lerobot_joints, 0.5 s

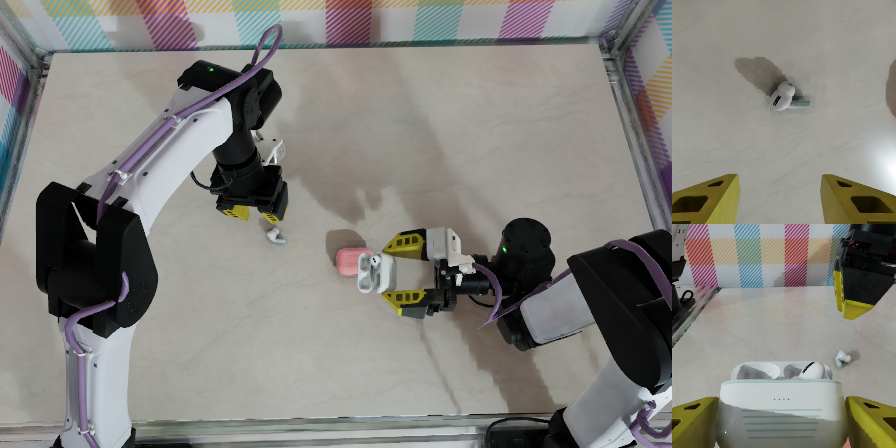R joints 15 105 19 75 -70 -9, 243 -79 107, 9 99 -7, 100 -9 0, 60. L joints -24 128 114 -83 10 -10, 353 113 85, -20 -10 -97, -21 -97 15, 39. Camera -6 2 812, 42 -1 -91, -3 -100 -1
{"right_j1.pos": 14.9, "right_j2.pos": 105.0, "right_j3.pos": 18.6, "right_j4.pos": 75.3, "right_j5.pos": -69.8, "right_j6.pos": -9.3, "right_grip.pos": 64, "left_j1.pos": -24.5, "left_j2.pos": 128.2, "left_j3.pos": 113.6, "left_j4.pos": -83.3, "left_j5.pos": 10.0, "left_j6.pos": -10.5, "left_grip.pos": 42}

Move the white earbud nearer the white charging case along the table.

{"right_j1.pos": 14.9, "right_j2.pos": 105.0, "right_j3.pos": 18.6, "right_j4.pos": 75.3, "right_j5.pos": -69.8, "right_j6.pos": -9.3, "right_grip.pos": 20, "left_j1.pos": -19.8, "left_j2.pos": 125.0, "left_j3.pos": 106.5, "left_j4.pos": -76.7, "left_j5.pos": 20.7, "left_j6.pos": 18.0, "left_grip.pos": 43}
